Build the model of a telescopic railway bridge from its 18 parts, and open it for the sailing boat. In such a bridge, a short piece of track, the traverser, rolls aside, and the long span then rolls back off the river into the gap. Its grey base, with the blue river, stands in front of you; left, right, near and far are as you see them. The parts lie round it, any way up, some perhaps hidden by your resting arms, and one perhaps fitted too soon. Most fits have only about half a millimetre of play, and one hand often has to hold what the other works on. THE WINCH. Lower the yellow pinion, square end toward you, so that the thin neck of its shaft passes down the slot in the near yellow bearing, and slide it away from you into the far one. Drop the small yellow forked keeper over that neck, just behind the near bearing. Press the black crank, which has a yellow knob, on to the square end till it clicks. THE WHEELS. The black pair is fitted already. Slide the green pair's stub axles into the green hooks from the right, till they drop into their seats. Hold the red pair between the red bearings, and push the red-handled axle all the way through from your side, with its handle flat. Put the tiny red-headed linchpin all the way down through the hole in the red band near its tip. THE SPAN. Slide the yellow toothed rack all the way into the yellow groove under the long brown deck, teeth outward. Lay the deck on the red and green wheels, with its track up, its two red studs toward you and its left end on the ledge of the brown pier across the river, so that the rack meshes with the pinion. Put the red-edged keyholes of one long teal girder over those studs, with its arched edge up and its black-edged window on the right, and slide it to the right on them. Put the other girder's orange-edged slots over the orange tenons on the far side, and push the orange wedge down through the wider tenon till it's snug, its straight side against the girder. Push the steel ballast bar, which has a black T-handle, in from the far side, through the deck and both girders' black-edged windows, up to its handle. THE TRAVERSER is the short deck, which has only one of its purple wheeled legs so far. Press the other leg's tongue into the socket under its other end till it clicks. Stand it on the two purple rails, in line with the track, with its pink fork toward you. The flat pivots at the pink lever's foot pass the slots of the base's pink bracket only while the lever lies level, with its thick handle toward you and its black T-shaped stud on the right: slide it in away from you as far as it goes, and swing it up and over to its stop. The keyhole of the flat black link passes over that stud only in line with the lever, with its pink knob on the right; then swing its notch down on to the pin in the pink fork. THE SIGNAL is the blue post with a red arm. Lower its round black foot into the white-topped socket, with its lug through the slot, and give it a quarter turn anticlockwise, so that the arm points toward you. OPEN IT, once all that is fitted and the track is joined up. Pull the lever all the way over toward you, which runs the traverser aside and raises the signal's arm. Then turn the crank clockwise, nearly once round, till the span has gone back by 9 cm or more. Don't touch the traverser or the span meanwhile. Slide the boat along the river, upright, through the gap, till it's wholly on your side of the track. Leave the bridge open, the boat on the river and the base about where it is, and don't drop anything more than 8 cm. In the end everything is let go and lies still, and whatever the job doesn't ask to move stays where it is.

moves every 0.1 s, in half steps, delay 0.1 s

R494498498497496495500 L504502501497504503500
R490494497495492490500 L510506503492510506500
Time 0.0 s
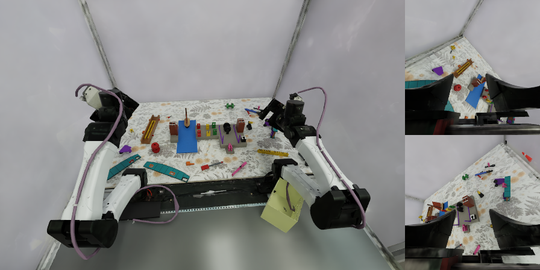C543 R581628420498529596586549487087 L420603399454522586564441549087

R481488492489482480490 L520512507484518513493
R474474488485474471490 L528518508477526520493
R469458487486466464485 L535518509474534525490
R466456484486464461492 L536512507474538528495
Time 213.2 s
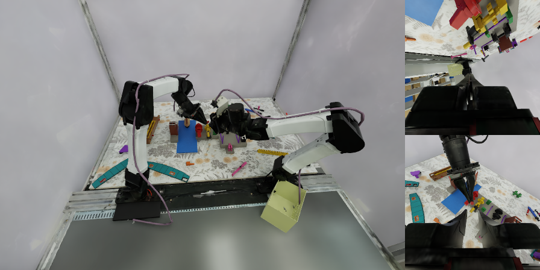C543 R512630412439525575574483565028 L506639420556582489555473579003

L502496504
hold
hold
hold
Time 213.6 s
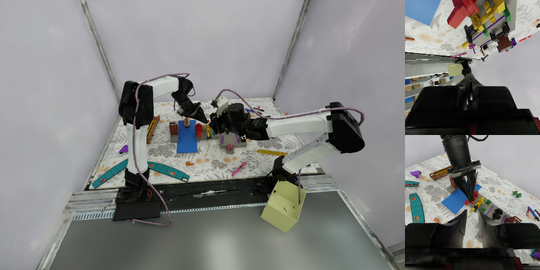C543 R512630412439525575574483565028 L506639420557582490555472578003

R496502507502498501500
R491502513502498504500
R489504519
R486502520503498505500
R484498518505498507500
R483492517506498508500
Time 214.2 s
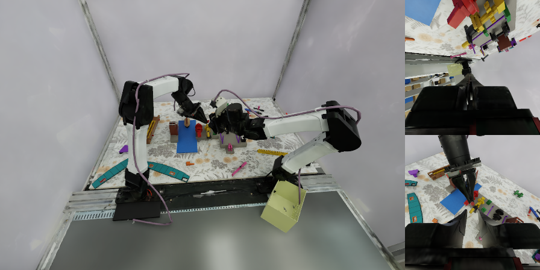C543 R511632414439526575574484566028 L506639420557582490555472578003

R483490520508498507500
R483490520508498507500
R487488515506498505500
R489484509508498507500
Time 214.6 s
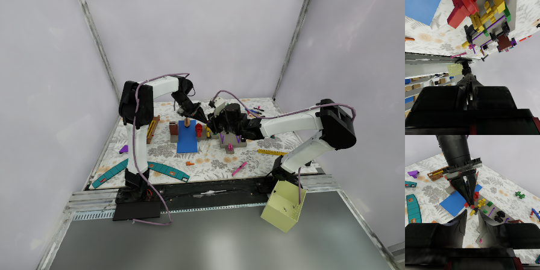C543 R510634416439525575573484566028 L506639420557582490555472578003

R492482506506500505500
R495482506506500505500
R496486505505500504500
R496488505505500504500
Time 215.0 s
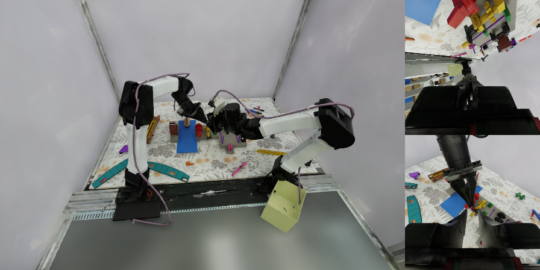C543 R509633417438524575573484566028 L506639420557582490555472578003

R496490505
R499492504
hold
hold
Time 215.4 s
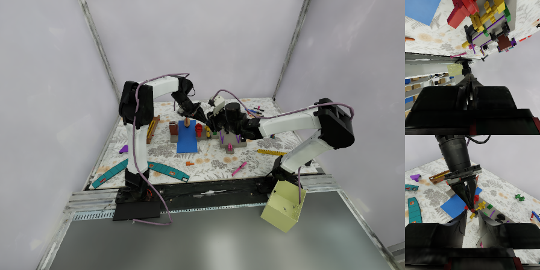C543 R509631417438522575574484566028 L506639420557582490555472578003

hold
hold
hold
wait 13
R501504498500500500472
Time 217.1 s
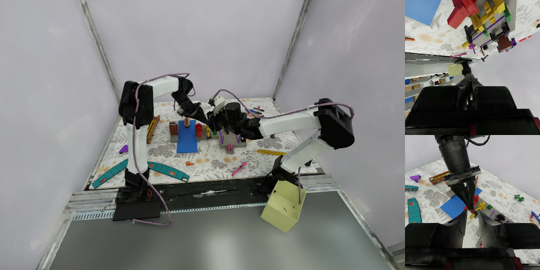C543 R509631417438521575574484566028 L506639420557582490555472578003

R501502498500500500472
R501502498500500500483
R501502498500500500492
R500502500500500500492
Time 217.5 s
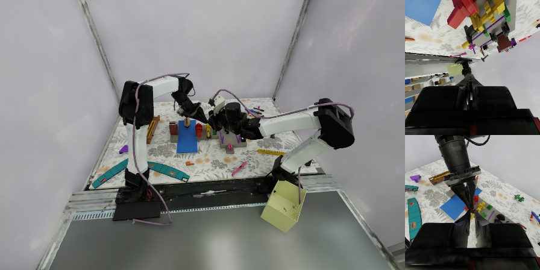C543 R509631417438521575574484566010 L506639420557582490555472578003

R501504498500500500492
R498502499
R498502499
R498502499
R500502500
L500502500500500500515
L500502500500500500515
L500502500500500500514
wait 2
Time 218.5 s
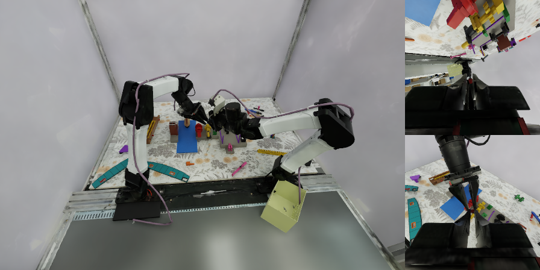C543 R509631417438521575574484566010 L506639421557582490555471578017

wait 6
L493492502
L486484504
L472470505503500500500
L462454504504502498500
L439456506520502498500
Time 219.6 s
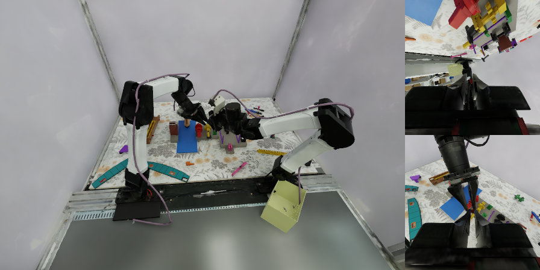C543 R509631417438521575574484566010 L505639420556582489555473579017

L421458506535504496500
R498506506497500497492 L408472497548506499500
R494508513494502495492 L400486496557508501500
R492508512494500495492 L428494507548508502500
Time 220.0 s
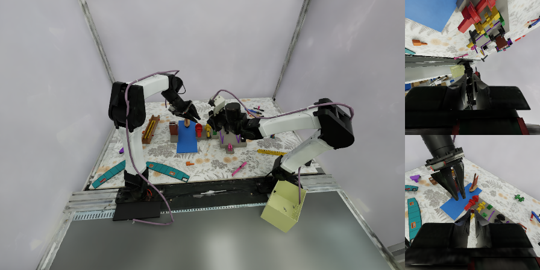C543 R509632418438522575574484566010 L492635419557582501554461575017

R484508531487504494492 L429502515550508506500
R475504547482506493492 L426506518553508509500
R474498543483506496492 L436508516545506509500
R473510550477506493492 L433498516548504509500
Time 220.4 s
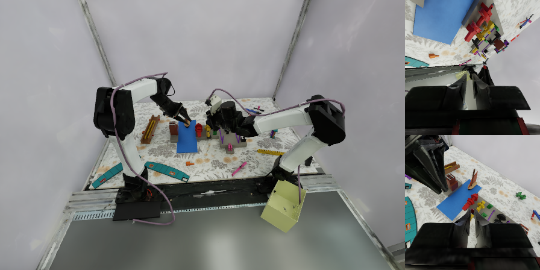C543 R506635424442529576575484564010 L481637418555582516556450566017

R471522552471506491492 L439494522549504510500
R468522559469506490492 L435502518546502511500
R468530568465510488492 L433502519545500512500
R472534563462508489492 L436498522544502514500
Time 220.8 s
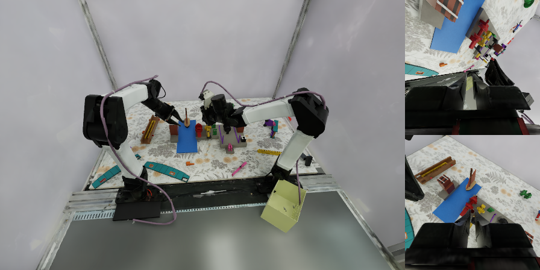C543 R502640434446541574577488563010 L473637418552580530558441557017

R471534562462510492492 L441498520542502515500
R475536560461510493492 L449496519536502513500
R481536550464510493492 L460496519531502510500
R483530541466508494492 L470494519526502509500
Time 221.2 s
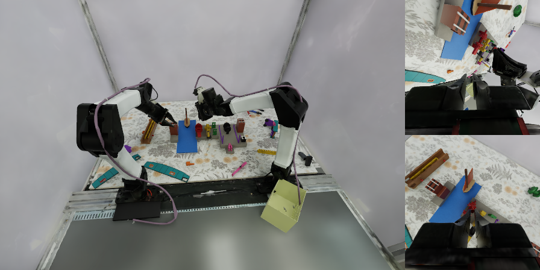C543 R497646445452554569580495560010 L466638418548577542560437549017

R489520525473506495492 L479496519519502508500
R494516516477504496492 L484494518515502507500
R498514511481504497492 L487492518513502506500
R498512514483504498492 L488492516512500505500
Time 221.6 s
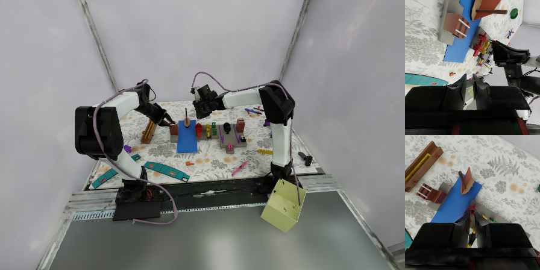C543 R495650449455562564581499558010 L464638418547577544562436546017

R498508514486506498492 L490492515510500503500
R498504514487504500492 L490492515510500503500
R498498509490504499492 L490494512509500502500
R499498507492502501492 L492494509507500501500
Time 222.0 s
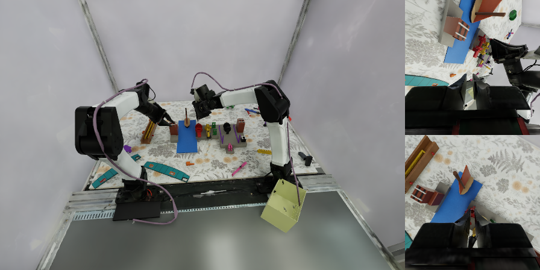C543 R494653452456566561582501557010 L463638419546576546562435544017

R502500507494502500492 L498496506
R503504505
R503500505
R502498504
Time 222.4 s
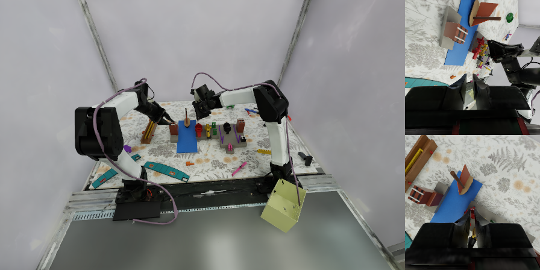C543 R495654452457567561582502557010 L463637421545575548562434542017

R500494503 L503502497
R500494503 L503502497
R500494503 L503502497
R500494503 L503502497
R500494503
R500494503
R499492502
R500496500
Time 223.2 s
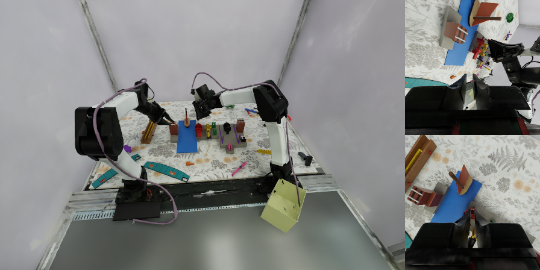C543 R495654453457567560583503556010 L463637420545575548562435543017

hold
hold
hold
hold
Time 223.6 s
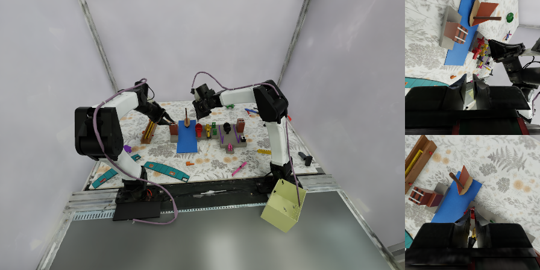C543 R495654453457567560583503556009 L463637420545575548562435543017

hold
R498502499
R497502497503500500492
R497506497506500500492
R498512499507500501492
R500512500507500501492
R501516498506500500492
R500510500
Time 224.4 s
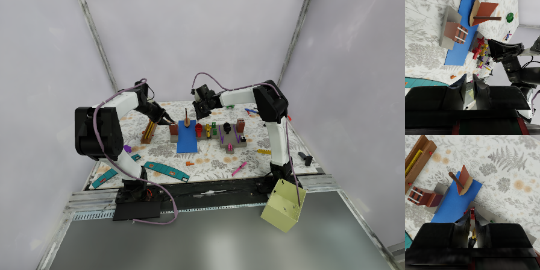C543 R495655453457567560583503556009 L463637420545575548562435543017

R500506500
R501508498
R501508498
R501508498
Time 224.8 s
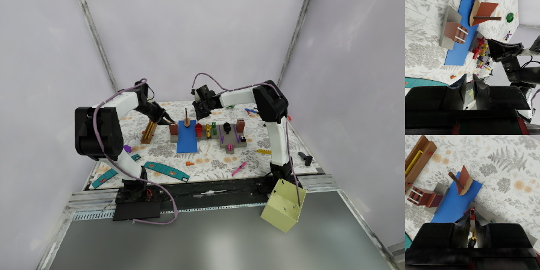C543 R495655453456566561583503556009 L463637420545575548562435543017

hold
hold
hold
hold
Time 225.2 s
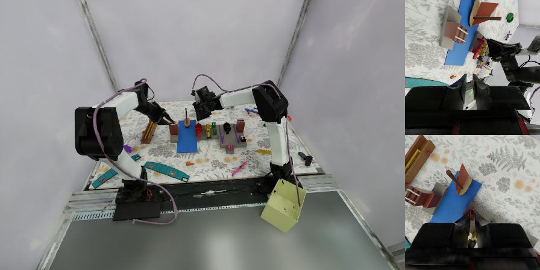C543 R495656453457565562583502556009 L463637420546575548562435543017

hold
hold
hold
R504498501
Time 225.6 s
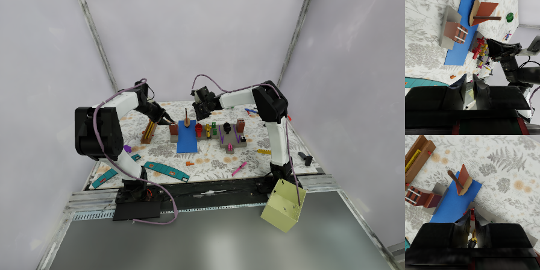C543 R495656453457565562583501556009 L463637420546575548562434543017

R507498504
R506500502
R506498502
R506498502
R506496502
R506498502
R506496502
R503496503
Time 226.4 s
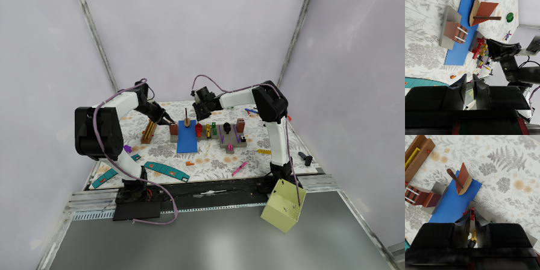C543 R495656453457566562583501556009 L463637420546575548562434543017

R502494501
R500494500
R500494500
R500494500
R500494500
R500496500
R500496500
R500496500
R500496500
R500496500
R500496500
R500496500
R500496500
R500496500
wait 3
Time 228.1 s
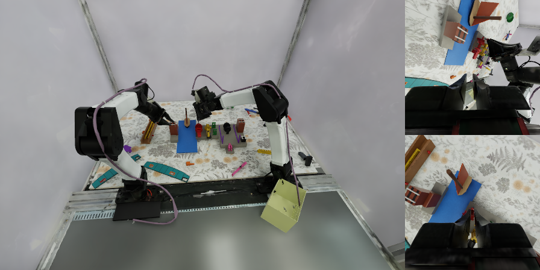C543 R495656453457566562583501556009 L463637420546575548562435543017

hold
R498502499
R495502496
R495502496
R495502496
R497502497
R497502497
hold
hold
R497502497
R497502497
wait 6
R497504500
R497506500
R497506500
R499506502
R499506502
R499506502
R499506502
R499506502
R499506502
R499506502
R499506502
R499506502
R499506502
R499506502
R499504502
hold
hold
hold
R500502500
R502504501
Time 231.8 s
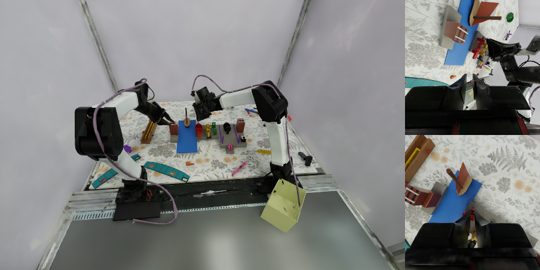C543 R495657453457566562583501556009 L463637420546575548562435543017

R502506501
R503506500
R503508500
R504506498
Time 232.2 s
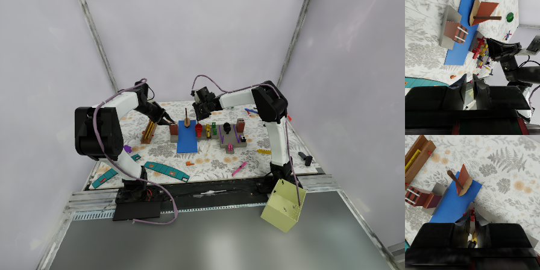C543 R495657453456565562583501556009 L463637420546575548562435543017

R504506498
R504506498
R504506498
R504506498
R504506498
hold
R503504500
R501506498
R503506500
R503506500
R503506500
R503506500
R503506500
R503506500
R503506500
R503506500
R504506498
R505506497
R505506497
